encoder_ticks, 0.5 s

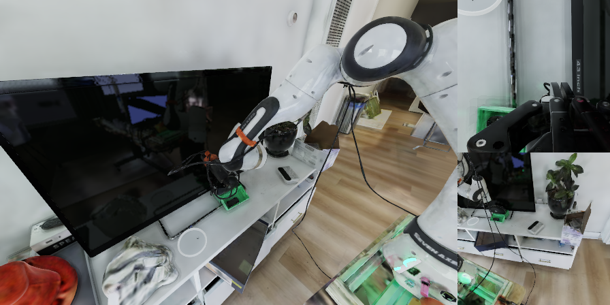R joints 16 46 17 -110 22 175 80, 576 371 129, 18 37 -91, 94 19 27, 6. Camera 48 577 681, 74 -41 -53, -47 -88 2
2227,2573,2236,792,2293,4039,2959,6

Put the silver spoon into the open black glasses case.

2224,2576,2239,799,2295,4031,2958,21
